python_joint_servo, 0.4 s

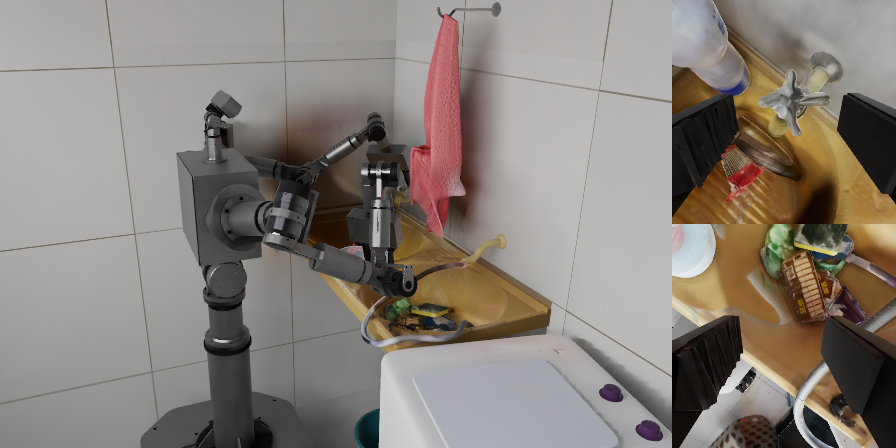R joints 153 -81 -87 -107 42 145 13, 349 -213 114, 22 14 -97, 64 -77 3, 57. L joints -3 106 -102 -43 30 109 -63, 645 255 203, 48 28 -83, 64 -76 10, 72. Camera -333 -1597 795, 35 87 -34, 93 -37 0
right.servo_j([2.670, -1.413, -1.513, -1.871, 0.736, 2.530, 0.220])
right.gripper.move(0.057)
left.servo_j([-0.061, 1.852, -1.777, -0.745, 0.520, 1.900, -1.104])
left.gripper.move(0.072)

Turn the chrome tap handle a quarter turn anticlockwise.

right.gripper.move(0.056)
left.servo_j([-0.115, 1.851, -1.690, -0.788, 0.449, 2.006, -1.126])
